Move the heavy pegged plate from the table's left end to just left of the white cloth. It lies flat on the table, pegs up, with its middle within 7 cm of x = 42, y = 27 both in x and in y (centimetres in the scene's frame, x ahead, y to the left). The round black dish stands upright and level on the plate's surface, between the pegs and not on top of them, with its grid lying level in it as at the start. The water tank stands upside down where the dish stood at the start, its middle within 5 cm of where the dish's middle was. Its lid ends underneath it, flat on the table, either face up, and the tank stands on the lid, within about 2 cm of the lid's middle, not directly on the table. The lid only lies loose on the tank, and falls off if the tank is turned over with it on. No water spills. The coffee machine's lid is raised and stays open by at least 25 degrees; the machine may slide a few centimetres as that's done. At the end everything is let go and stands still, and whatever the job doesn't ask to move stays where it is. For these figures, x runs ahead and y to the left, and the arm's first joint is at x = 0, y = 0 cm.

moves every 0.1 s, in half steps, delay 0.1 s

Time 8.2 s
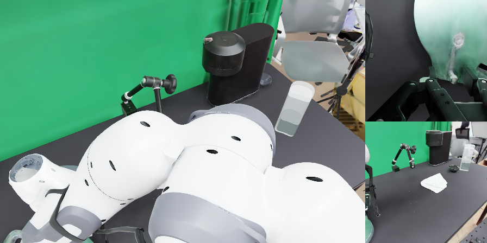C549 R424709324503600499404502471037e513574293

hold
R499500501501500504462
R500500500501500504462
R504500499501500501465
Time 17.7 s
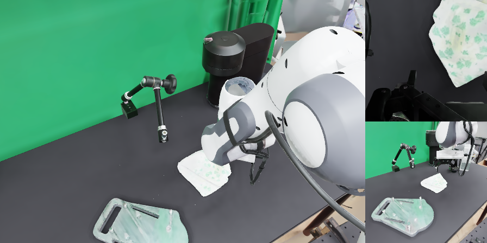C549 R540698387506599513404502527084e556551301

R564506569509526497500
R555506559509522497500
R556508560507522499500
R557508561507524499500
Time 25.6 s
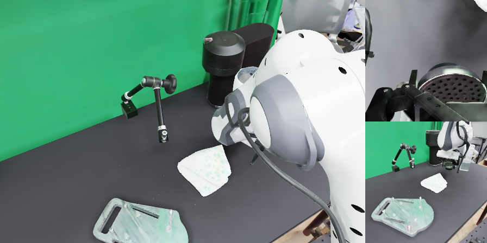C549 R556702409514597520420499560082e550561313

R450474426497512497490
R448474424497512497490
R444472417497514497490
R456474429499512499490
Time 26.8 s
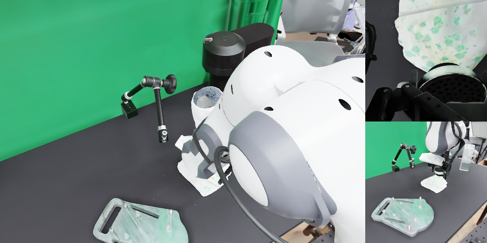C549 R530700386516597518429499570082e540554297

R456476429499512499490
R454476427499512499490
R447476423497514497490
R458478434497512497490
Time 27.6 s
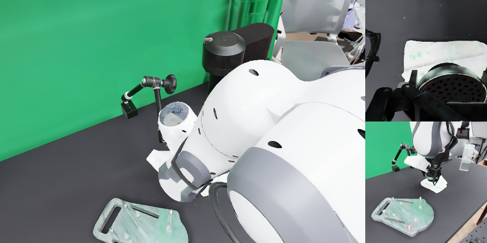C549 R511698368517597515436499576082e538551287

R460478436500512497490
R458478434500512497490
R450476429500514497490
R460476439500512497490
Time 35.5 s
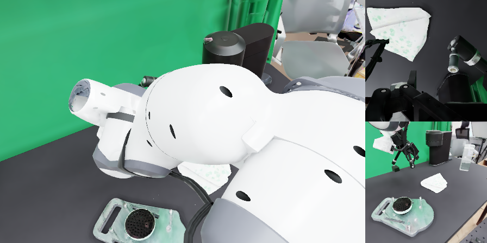C549 R489667384542583537436499576085e530554281

R519480585510488490500
R522480588510488493500
R522480591510486493500
R524476599510486490500
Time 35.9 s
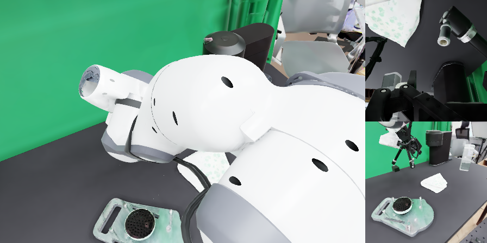C549 R494663394544581540434499575085e530555284

R519480585509488492500
R519480588509488492500
R520478592509488492500
R523476601510486490500
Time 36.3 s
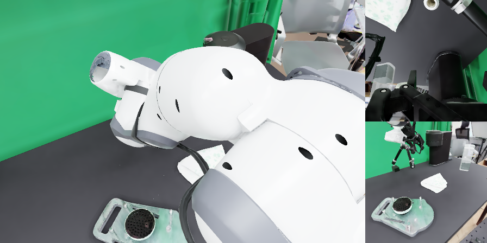C549 R498660404544580541433499574085e529556287

R519480588509488492500
R520480589509488492500
R520478592509488492500
R522476599509486492500
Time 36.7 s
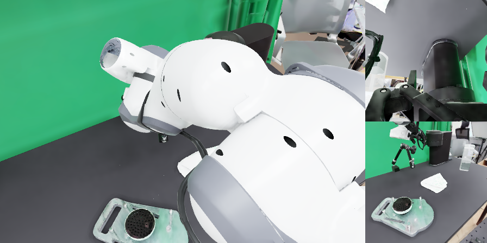C549 R503656416545578544431499572085e529558291

R516480585509488492500
R519480588509488492500
R519480591509488492500
R519478596509488492500
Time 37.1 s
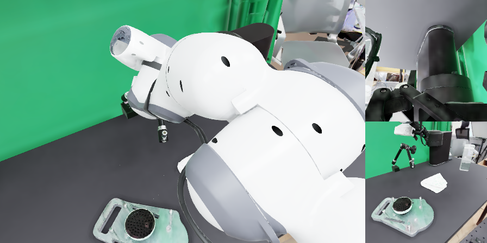C549 R508652426546576547429500570085e529561295

R516482585507490493500
R512486578506490494500
R505490568506490494500
R499492562504490496500
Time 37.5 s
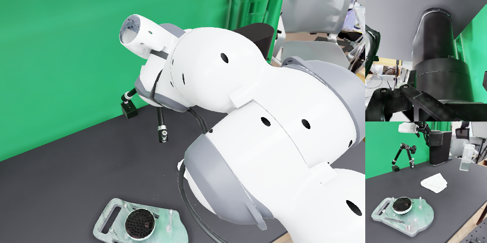C549 R513648436547574549428500569085e528563300

R497494557504490496500
R495498549504490496500
R492500544503492497500
R490502538503492497500
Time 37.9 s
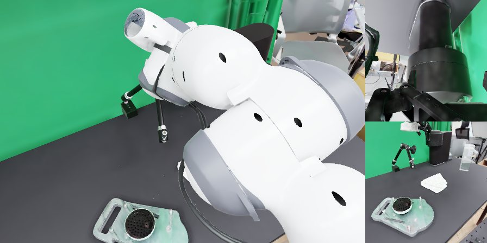C549 R516646442547572550427500568085e528566303

R490500535503492497500
R491500534503492497500
R491500534503492497500
R490502530501492499500
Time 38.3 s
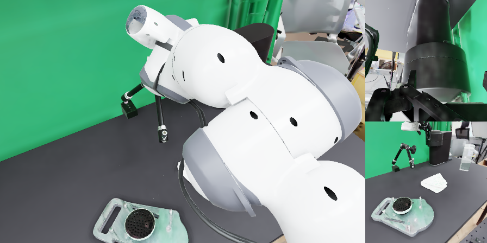C549 R516645445548572551426501568085e528567304

R487504524501492499500
R486506520501492499500
R484506515501494499500
R484508515503494500500
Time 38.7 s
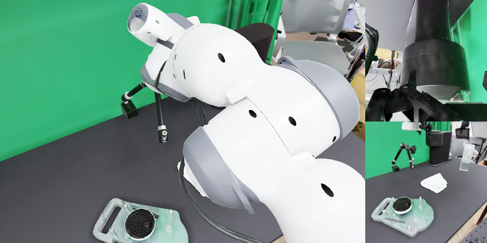C549 R517645447547572551426501567085e528568305

R486508514503494500500
R487506513501494499500
R493506510
R496502507
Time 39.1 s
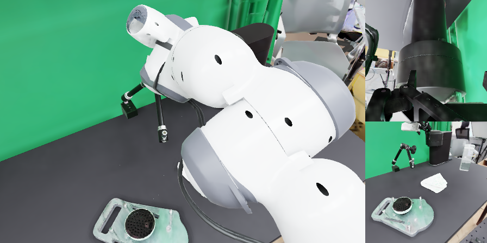C549 R515646448547571553425501566085e528569306

hold
hold
hold
hold
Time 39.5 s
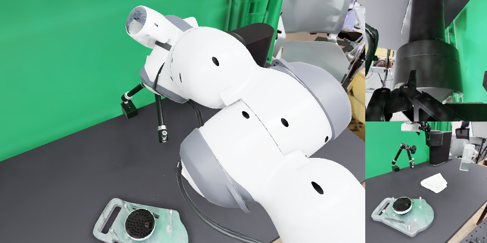C549 R515646449546571553424501565085e527570307

R501500496
R501500496
R501500496
R501500496
R501500496
R501500496
R501500496
R501500496
R501500496
R501500496
R501500496
R501500496
R501500496
R520518500
R540534506
R555550513501502501500
R566556519
R559542523
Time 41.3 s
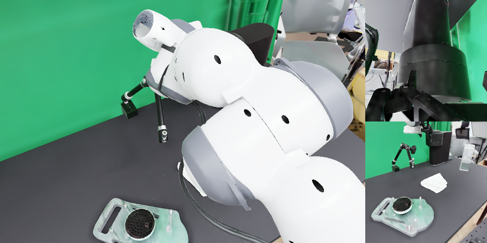C549 R520650449546572552424501565084e528570307

R548524526
R535510524
R527502522
R527500519
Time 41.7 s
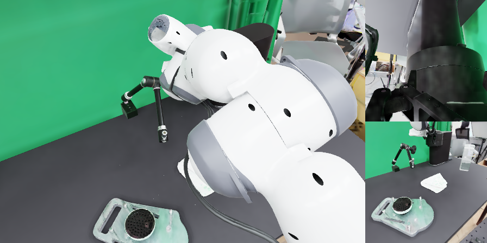C549 R527655451546572552425500566084e530570310

R528500517
R535500516
R542500517
R556500518
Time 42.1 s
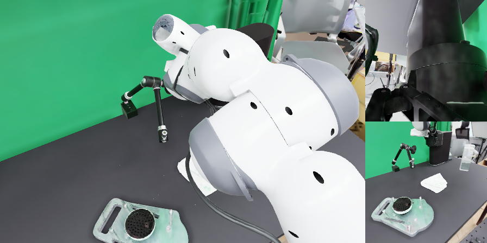C549 R529655452545572552425499566085e530570310

R571498518
R569490516501504496500
R569484516499506496500
R571472515497508497500
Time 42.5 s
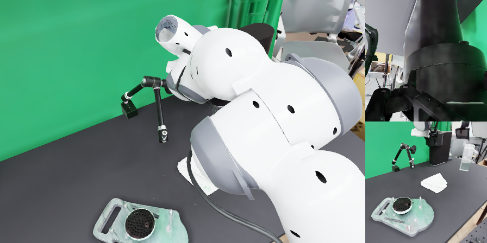C549 R529655453543573554423498564085e531569310

R572458516497508500500
R573446518497508500500
R575434519499510501500
R576426521499510501500
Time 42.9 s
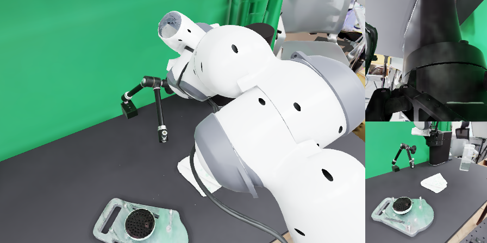C549 R529654453540575553422498563085e533568310

R579422521497512500500
R580420522497512500500
R582422524497512500500
R585426524497512500500
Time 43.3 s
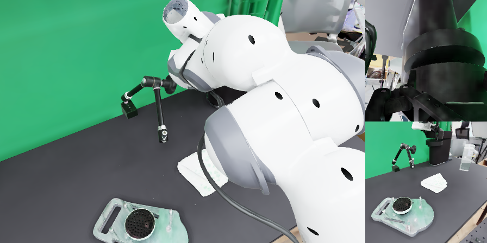C549 R530647453537577551422496562085e536565309

R586428525497512500500
R586430525496512499500
R587432526496512499500
R589434528496512499500
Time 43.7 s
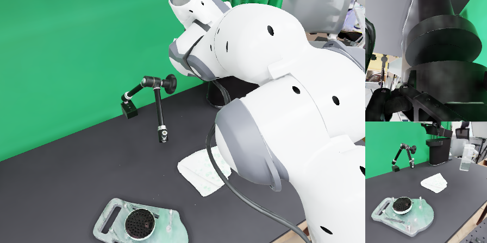C549 R531640454534580550422494562085e539563309

R590438529496512499500
R593440529496512499500
R593442529497512497500
R594444531497512497500
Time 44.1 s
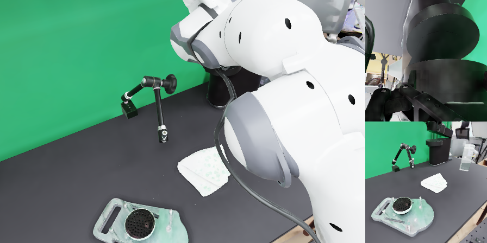C549 R533634455531582548422493562085e542562309

R596446532497512497500
R596450532496512499500
R599452532496512499500
R600454534496512499500
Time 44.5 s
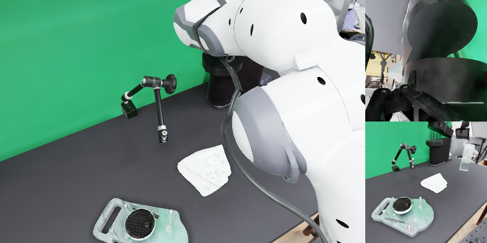C549 R536627457527584546423491563085e545561310

R600456534496512499500
R600460534494512497500
R600464534496512496500
R601468535496512496500
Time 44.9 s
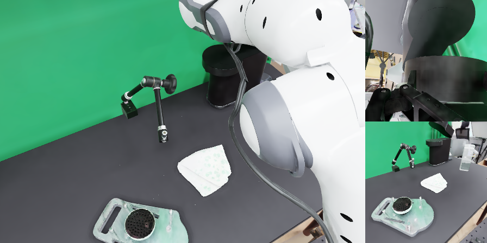C549 R539620459524586545423489563085e548561311

R600472536494512497500
R592486531494512494500
R583496528496512490500
R573508526497512489500
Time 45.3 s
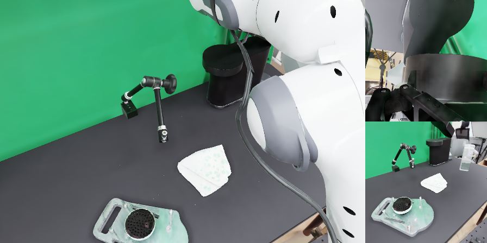C549 R544614460521588543424487563085e550561313

R568516523497512489500
R568516523497510489500
R569516522497512489500
R569516519497512489500
